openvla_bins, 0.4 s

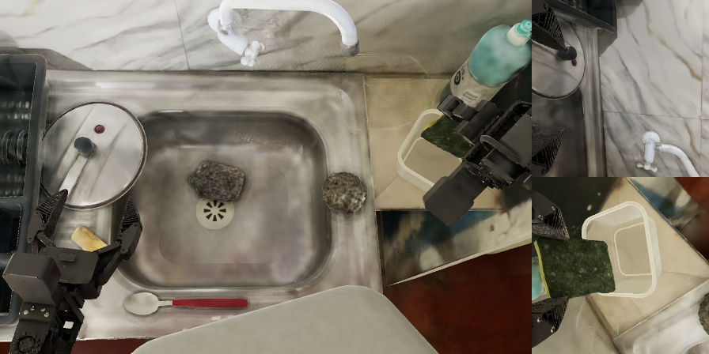R 326 -85 790, 15 -20 97, -77 -63 -1, 67. L -252 20 744, 9 -80 59, 99 12 1, 92. Camera 992, 4 -31 -95

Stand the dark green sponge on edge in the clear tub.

137 126 131 130 128 124 165 128 128 128 128 128 128 255
